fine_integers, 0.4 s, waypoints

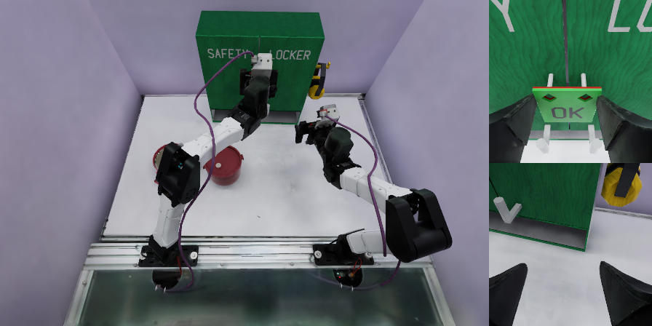R 424 -197 197, 97 21 -9, 22 -98 1, 81. L 546 -13 299, 100 -5 -1, -5 -100 -1, 68. Camera -107 37 850, 49 0 -87, -1 -100 0
42422,-19665,19693,-22029,-2522,-20242,8065,54602,-1304,29862,22105,-584,21927,6751

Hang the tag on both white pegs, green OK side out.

42404,-19666,19639,-22009,-2565,-20246,8023,54802,-1306,30062,21916,-429,21932,2680
